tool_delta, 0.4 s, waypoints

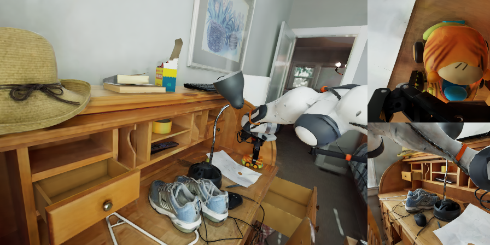R 478 464 984, 4 99 9, 36 -10 93, 89. Camera 669, 3 27 96, 99 -11 0

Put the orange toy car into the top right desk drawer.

R506505501499500500499
